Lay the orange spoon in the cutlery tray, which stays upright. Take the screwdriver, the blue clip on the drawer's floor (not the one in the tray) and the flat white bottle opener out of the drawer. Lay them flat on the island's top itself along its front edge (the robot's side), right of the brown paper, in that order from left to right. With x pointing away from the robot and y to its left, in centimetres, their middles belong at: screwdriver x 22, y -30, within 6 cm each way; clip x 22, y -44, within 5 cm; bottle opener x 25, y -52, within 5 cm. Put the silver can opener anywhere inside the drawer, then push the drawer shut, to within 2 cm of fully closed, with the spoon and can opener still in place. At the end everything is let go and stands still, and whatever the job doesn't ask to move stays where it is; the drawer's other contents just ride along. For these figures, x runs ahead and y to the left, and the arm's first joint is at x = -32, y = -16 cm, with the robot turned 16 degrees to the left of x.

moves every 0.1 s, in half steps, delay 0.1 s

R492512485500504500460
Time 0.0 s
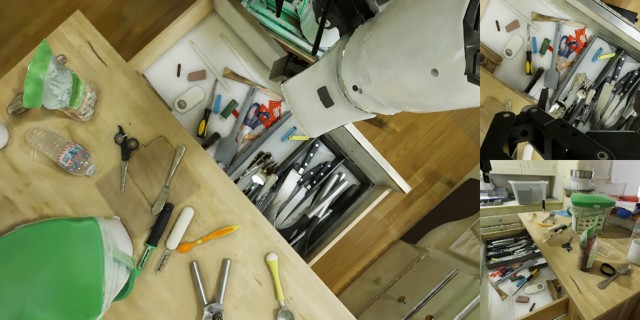C588 R529625284490598516595514473088e578561385

R485524471499508498460
R475540449497514497460
R464550434497518497460
R460558427495522495464
R457558424495522495473
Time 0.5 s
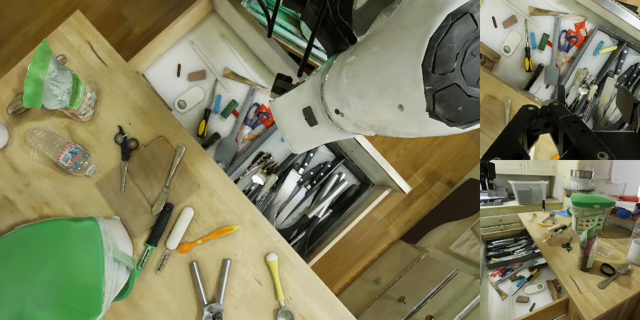C588 R526631278491598515594514469053e576559380

R458554420495524495482
R458550418495524495491
R459548416495524495500
R459550416495522495500
R459550416495522495500
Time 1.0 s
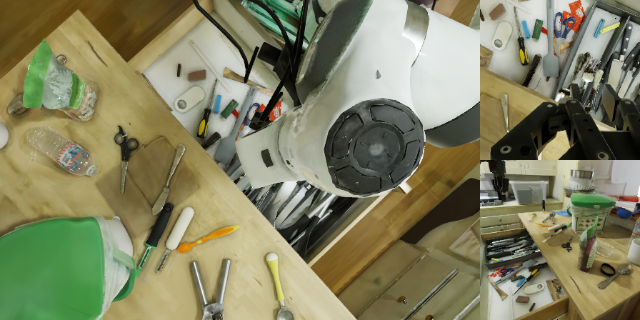C588 R519642266494599514590511458030e569556366

R459552416495524495500
R459552416495524495500
R459554416495526495500
R459554416495528496500
R459554416493530496500
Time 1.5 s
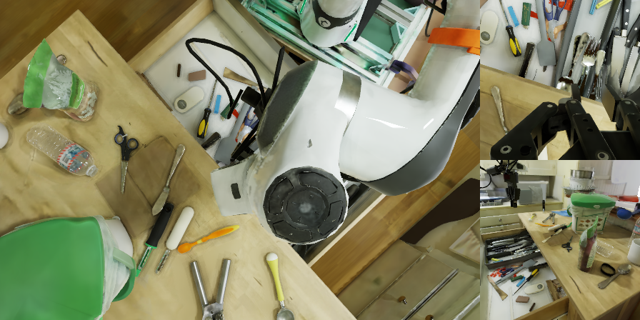C588 R513653253498599512584508446030e561556352

R459552416492532498500
R457552416490534497500
R457552416490534499500
R455552415490536499500
R455552415490536497500
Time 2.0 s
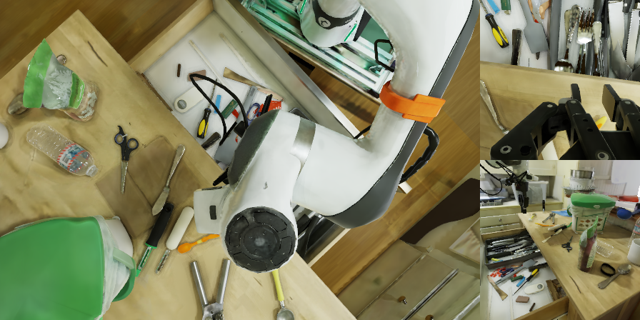C588 R506664240500600507573505432030e552559339

R455552413488538497500
R455552413488538497500
R456550417490536497500
R466536437492528498500
R470532442492524498500
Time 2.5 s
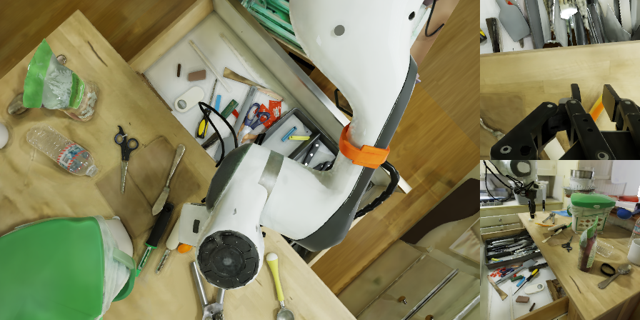C588 R499674228501600502558501418030e545564328

R473526447492524498500
R476524450492522498500
R477522454494520498500
R482514466496514499500
R486512469496512499500
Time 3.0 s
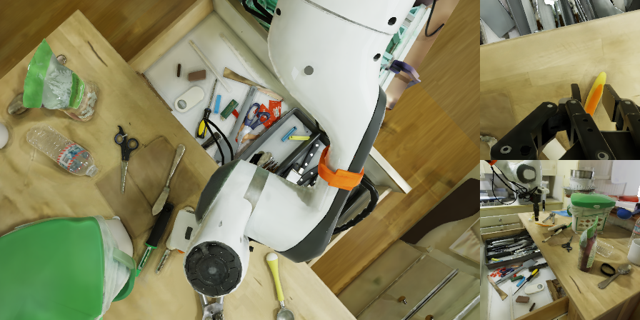C588 R496680221502600499548498412030e541568322

R489510472496512499500
R488510474496512499500
R488512474496512501500
R488512474496510501500
R490512475496510501500
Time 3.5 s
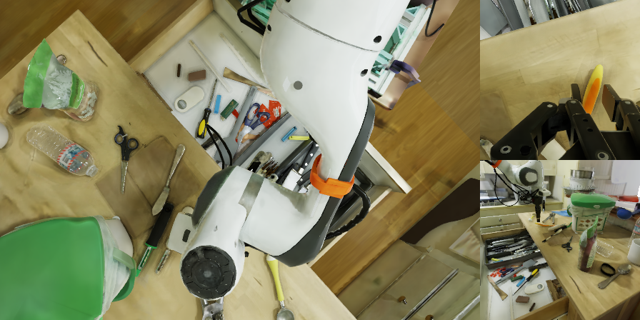C588 R494683218502600497544497410030e540570320

R491508479498510499500
R493504481498508499500
R494500484498506499500
R495498486
R495496486
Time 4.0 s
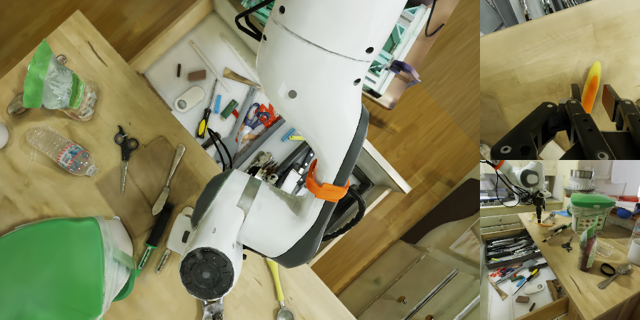C588 R493685217502600497541496409030e539571318

R495496488
R497498489
R498500493
hold
hold
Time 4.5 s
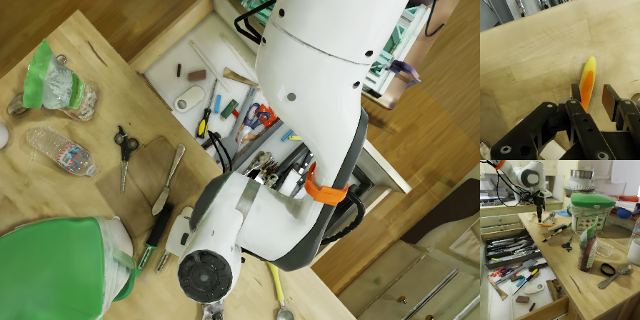C588 R493684215502600496540496408030e539571317

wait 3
R503504503
R506510502
R508512502
R508516502500498500500
R508520502
R505518504
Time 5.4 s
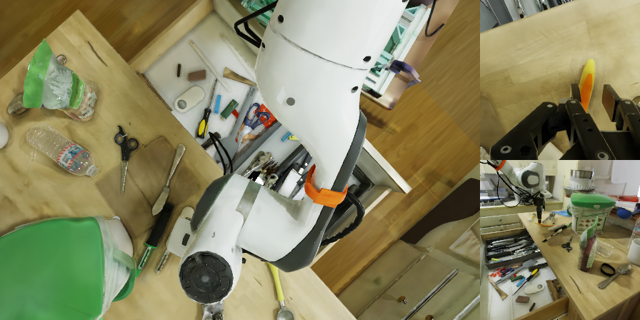C588 R494686215502600496540496408030e538572317

R505520504
R505520505
R505518505
R504520507
R504520507
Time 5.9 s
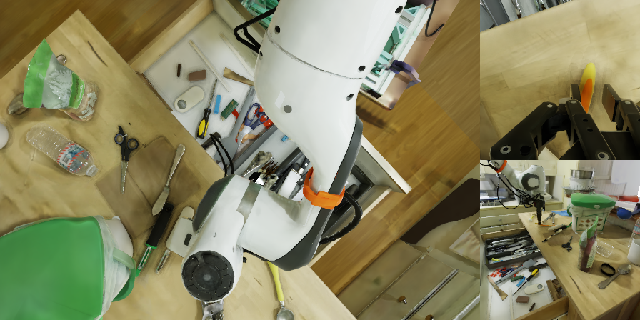C588 R494689214502600496540496408030e538573315

R504518507
R502520507
R502520507
R502518507
R502520507
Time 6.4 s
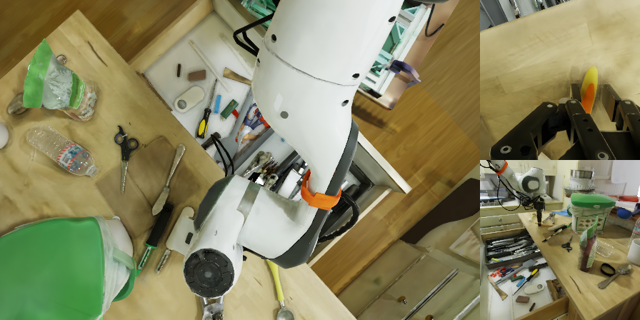C588 R494692214503600496540496408030e537574314

R502520507
R502518507
R502520507
R504526507
R504528507
R504534507
R500500500
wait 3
R500500500500500500470
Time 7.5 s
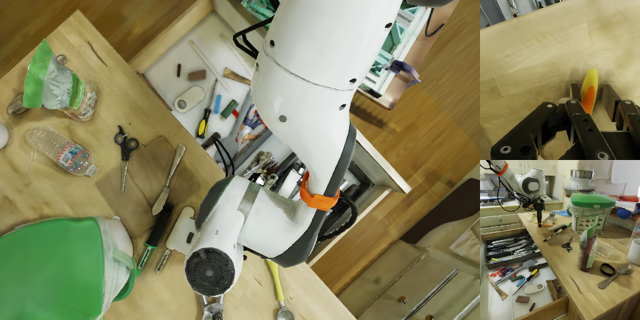C588 R494693214502600496540495408031e537575314

R499500502500500500470
R499500502500500500472
R499502502500500500482
R499502502500500500484
R499502502500500500484
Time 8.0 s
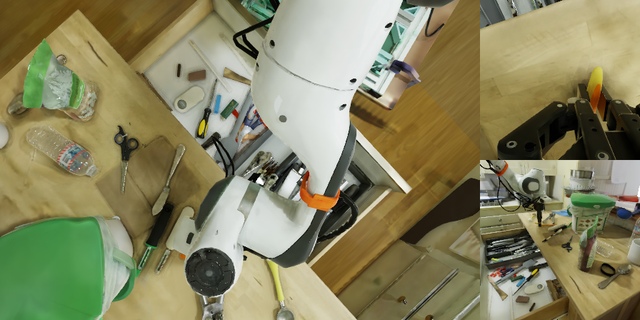C588 R494693214502600496540495408016e537575314

R499502502500500500484
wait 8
R499486502
R499470504
R504452509
R508434515498498499490
R525430536498496501490
R544432558498494501490
R563444580498492501490
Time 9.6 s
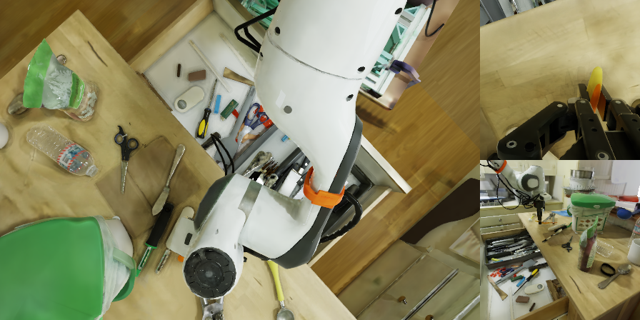C588 R494688214501600494540494409015e539572317

R575454589498490501490
R578464592495488503490
R580470595495488503490
R580476595495488503490
R578478594495488505490
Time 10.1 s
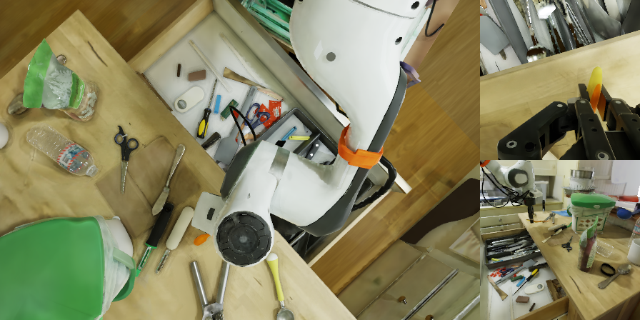C588 R505684227500600494543495410015e546564328

R578478592495488505490
R576480592495488505490
R577480590495488505490
R575482589495488505490
R573484589496488505490
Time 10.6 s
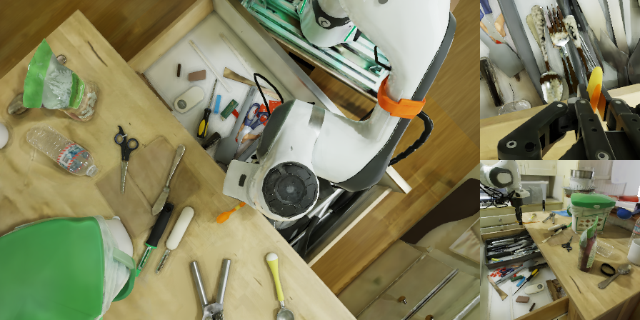C588 R517684241498600493547495412015e555558341

R573486589498488506490
R569496588499488504490
R566504585499488504490
R555524579501490502490
R544540572501490502490
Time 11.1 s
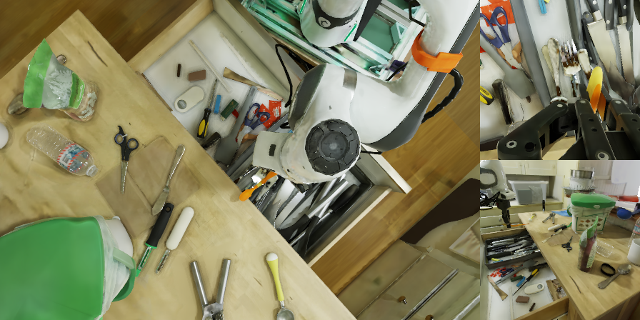C588 R529686255496600495553497415015e562556352

R531556562502490501490
R521566553502490499490
R513574545503488497490
R507580535503486497490
R500586529501486496490
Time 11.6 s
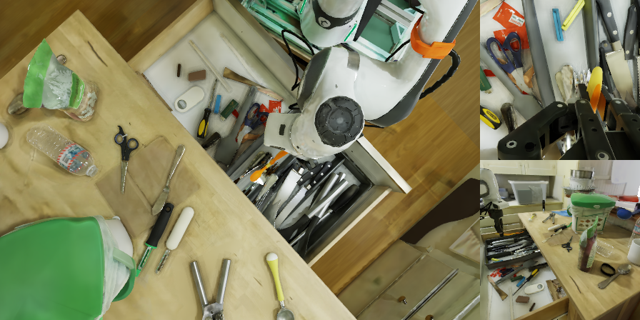C588 R534697267497600497556499417015e562556352

R494590528502486494490
R489594526502486494490
R487594525504488495490
R486596521502488494490
R487592517501488496490
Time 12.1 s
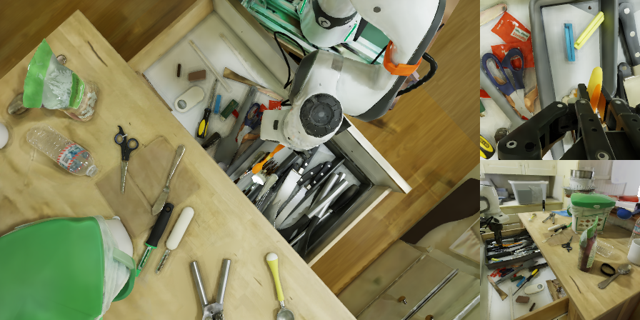C588 R535714272500600498559498420015e555558340

R487570509501488496490
R488562505501488498490
R488552497499490498490
R488546492499490498490
R488542492499490498490
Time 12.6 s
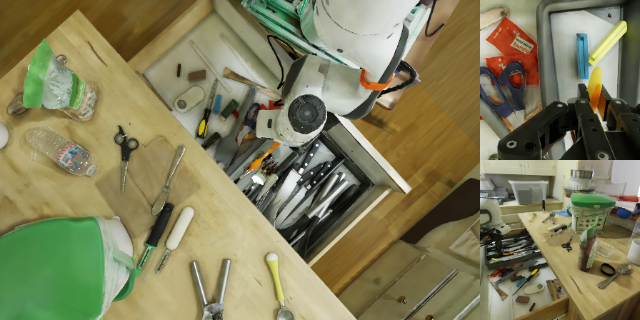C588 R534727276503600498561497421015e548564327

R488532490498490499490
R488526490498492499490
R491522489498492499490
R491520489498492499490
R489520489498492501490
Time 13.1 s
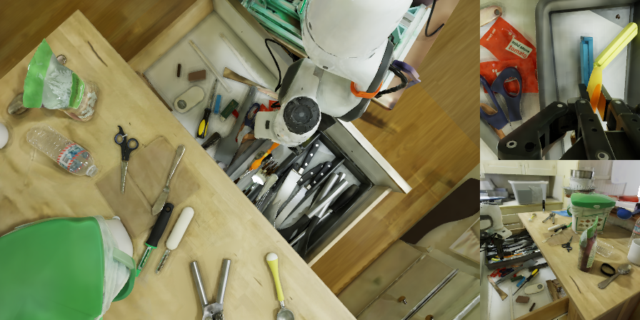C588 R535733276504600498562496422015e544568321

R488520490499494502490
R488520490499494502490
R492514490499492502490
R495508488499492502490
R494502490499492502490
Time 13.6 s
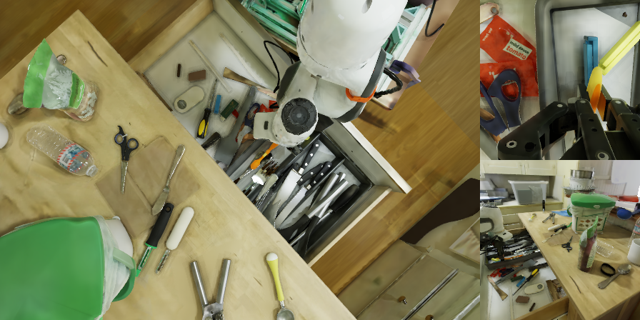C588 R534736276504600498562496422015e542570318

R492500490499492502490
R492500490500494500490
R492500490500494500490
R494500492
R495500496
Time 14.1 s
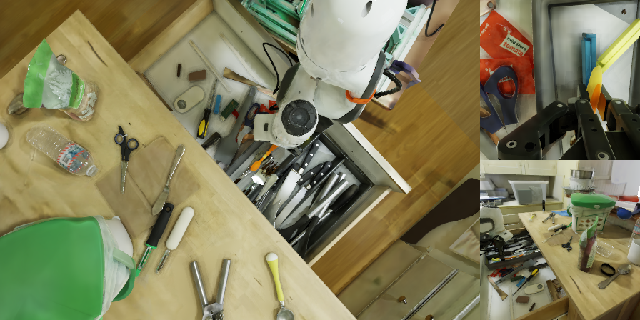C588 R534736275504600497563496423015e542570317

hold
hold
R499500504
R499498504
hold
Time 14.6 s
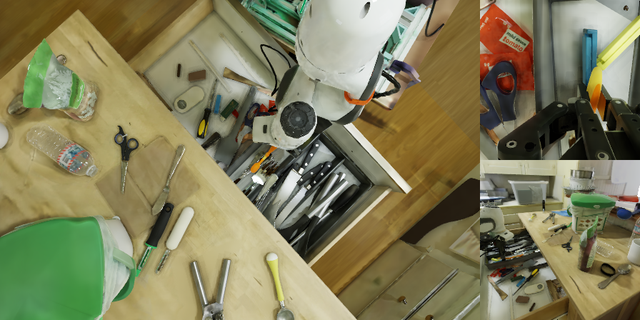C588 R533736274504600498565496424015e542571317

hold
hold
hold
hold
R504498501
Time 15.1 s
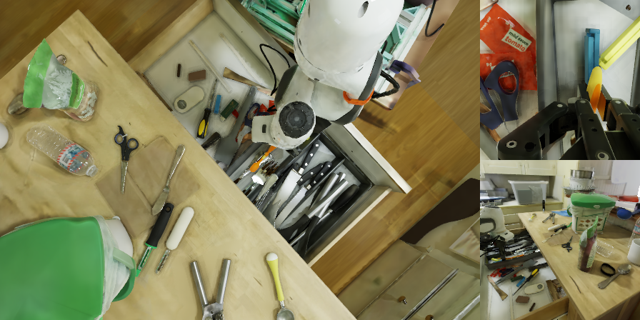C588 R533736275504600498565496424015e542571317

hold
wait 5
R500482500498500501519
R498466499498500501519
R493440504498498501519
R487416509497496503510
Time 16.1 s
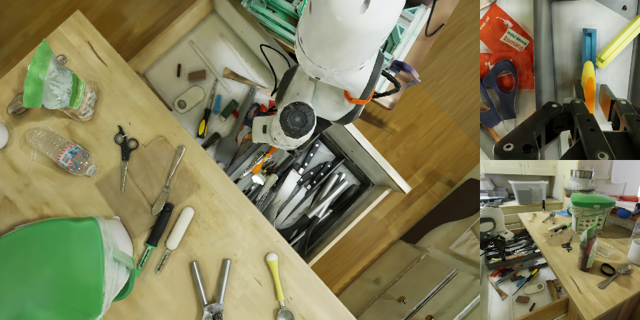C588 R533735274504600498565496424028e542569319

R470412519496490505500
R453414527495484509500
R436436536493478509500
R425456539493476509500
R418478542494476507500
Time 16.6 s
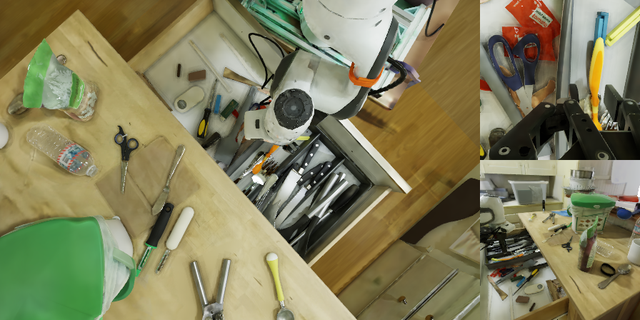C588 R525722276501600496571496430034e546562332

R417494539494478507500
R416506535492482506500
R415512529492484506500
R414520526490484508500
R415528524490484508500
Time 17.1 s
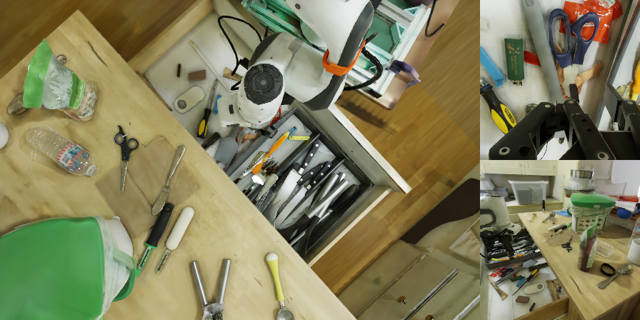C588 R509720284498600493580497440034e543561338

R413534522490482508500
R412538519491480510500
R408538516490476512500
R411536515490474512500
R431532508491480510500
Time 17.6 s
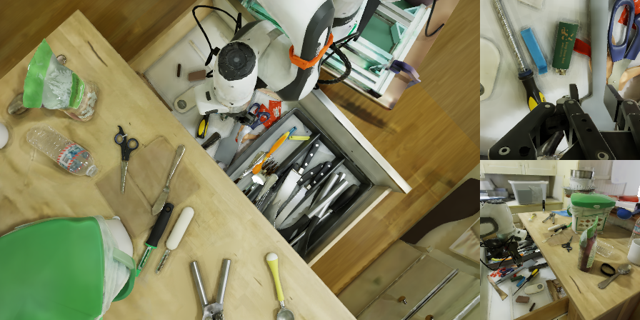C588 R494723291494599488586500449034e534564338

R438530508493480511500
R448528502493480511500
R450524501493480511500
R454524502493482511500
R460520501493486509500
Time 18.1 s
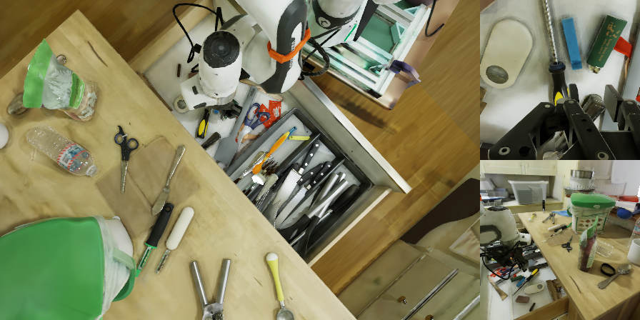C588 R484726294490598485592503460034e526567339

R467522499493488509500
R472522496493488509500
R474524495493488509500
R474524495493488509500
R472524496495488509500
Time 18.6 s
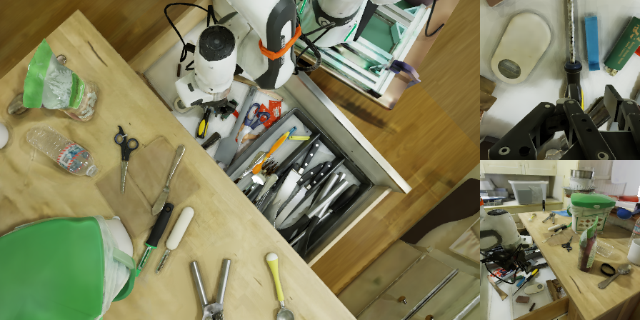C588 R480728295487598482594506466034e522570339

R474522495495490509500
R481518495496494507500
R486516492496496505500
R490512491496496505500
R491510489497496503500
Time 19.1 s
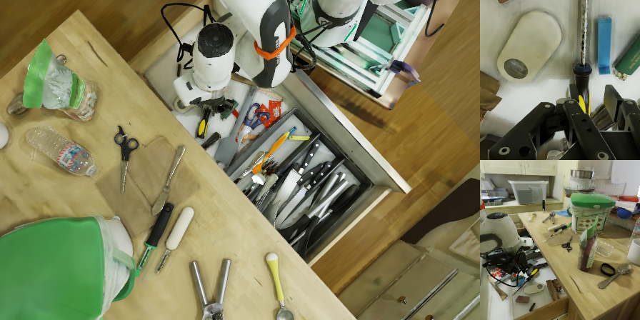C588 R478730296486597480595508469034e519572338

R490510491497496503500
R492510492
R495508495
R497506497
hold
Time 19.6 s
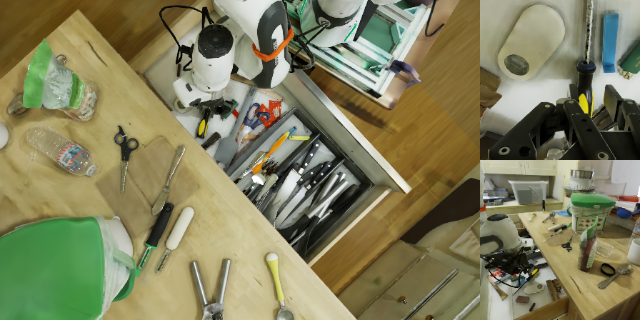C588 R477731295485597479595509471034e517573337

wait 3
R501496502
R501496502
R501496502
R501496502
R501496502
R501496502
R501496502
R501496502
R501496502
R501496502
hold
R503498503
R504500501
R504500501
hold
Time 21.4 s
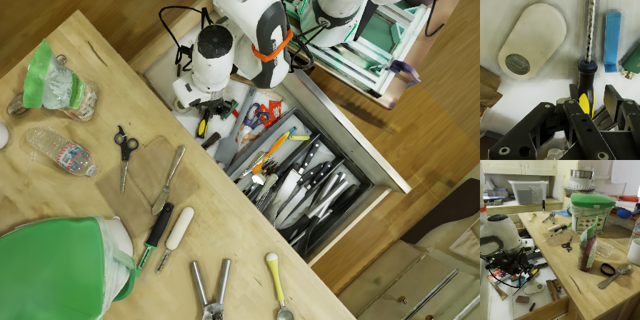C588 R476731295485596479595509471034e517573337

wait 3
R498514499500496500508
R496526501500494500508
R493534502500492500506
R493536502500492500500
R488540499
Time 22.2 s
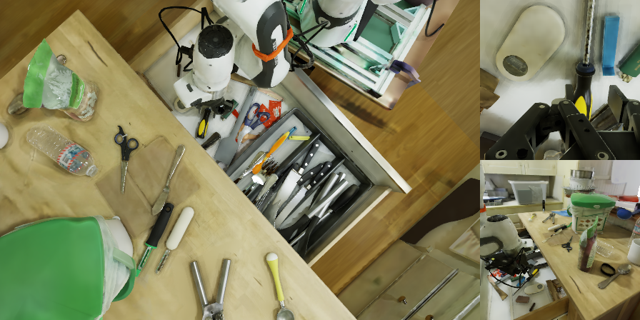C588 R477732295485597479596509473042e516574337

R485540494
R484540489
R482540489
R483540487
R485538488
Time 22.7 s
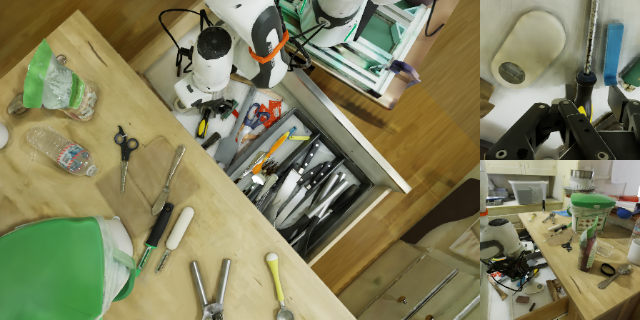C588 R477736296486597479596508475042e513577336

R487532488
R488526490
R488522490
R488520490
R489518493
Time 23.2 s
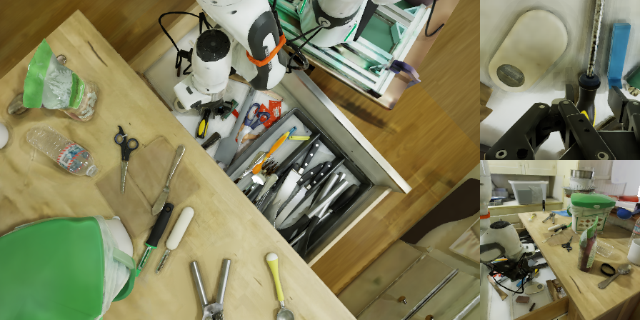C588 R476738295486597478597508475042e511579335

R493514494
R497508497
hold
hold
hold
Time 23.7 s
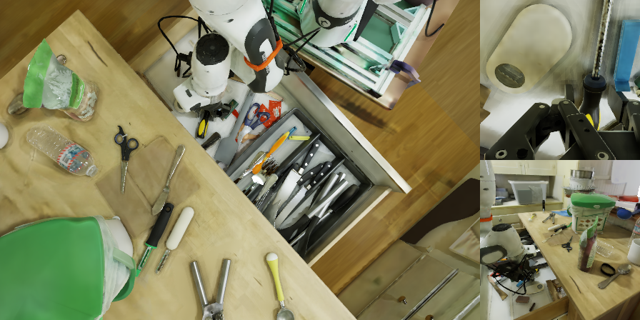C588 R475740294486596478597509476042e509581333

hold
hold
hold
hold
R501498502500500500460
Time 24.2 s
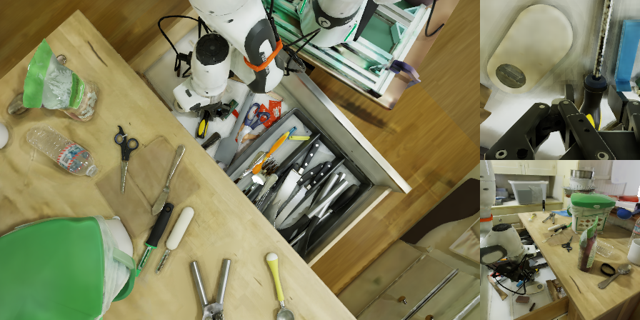C588 R475740294485596478597509475042e509581333

R501498502500500500460
R501498502500500500461
R503498503500500500470
R503498503501500498479
R503498503501500498479
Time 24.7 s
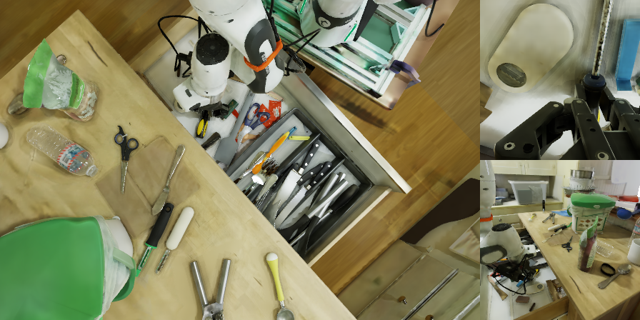C588 R475740294485596478597509475021e509581333

R503498503501500498479
R503498503
R503498503
R503498503
R503498503
R503498503
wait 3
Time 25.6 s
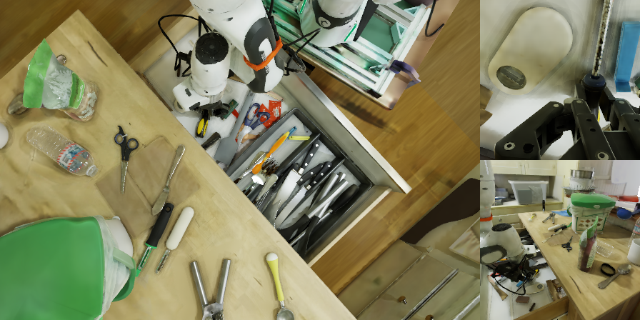C588 R475740295486597478596509475021e509581334

hold
hold
hold
hold
R500484500
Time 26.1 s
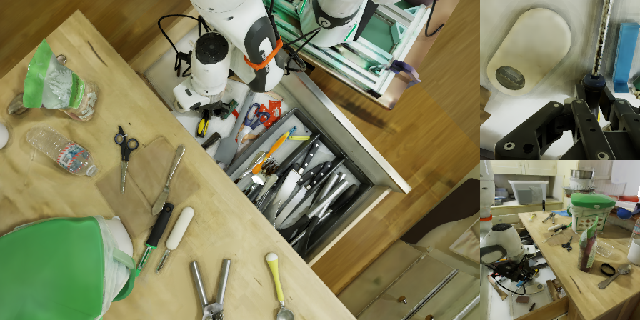C588 R475740295486597478597508476021e510580334

R503468505
R503448511504506499490
R503432518507514496490
R498412531510528492490
R493396540513542491490
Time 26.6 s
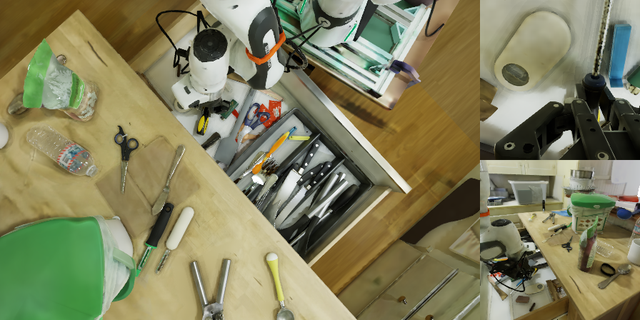C588 R476735296488597481596507475021e515576337

R484388552512554493490
R480384557510560494490
R478386558507562496490
R475392560505562497490
R469394560504562499490
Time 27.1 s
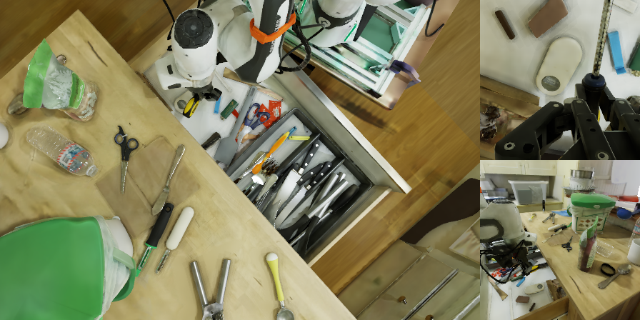C588 R471717307489599493585506448021e533563347

R465396559502564501490
R457394559501564502490
R448392560501564504490
R436388559500562506490
R426384556500562508490
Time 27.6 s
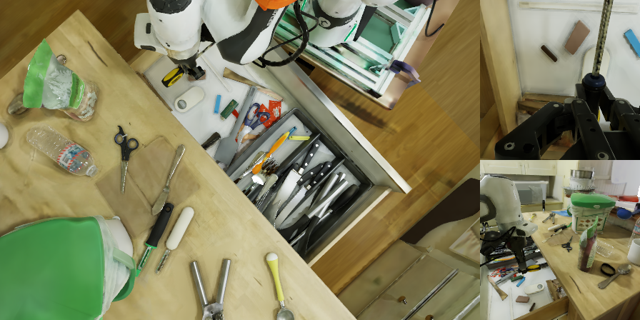C588 R465699321488599502561509421021e550557354

R420392542499560510490
R415402530499560510490
R417424506500560508490
R419444486500560508490
R421468462498560506490
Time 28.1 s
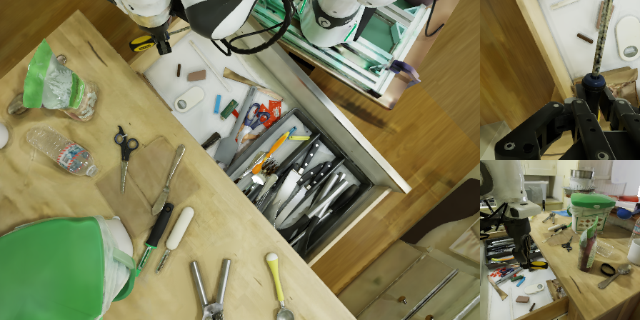C588 R453680330484598508529513405021e559556356

R425488442498562506490
R427508426496562505490
R429520418496562505490
R431530411495562505490
R433536405495562505490
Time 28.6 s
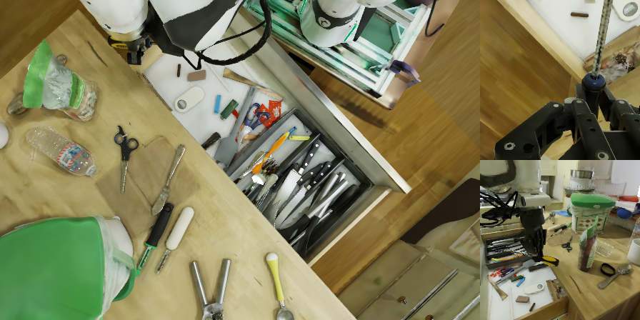C588 R444676324483597515492514401021e551557354

R435542397495560505490
R439546392495558505490
R450540410495542505490
R455542415496534505490
R459542424496528505490
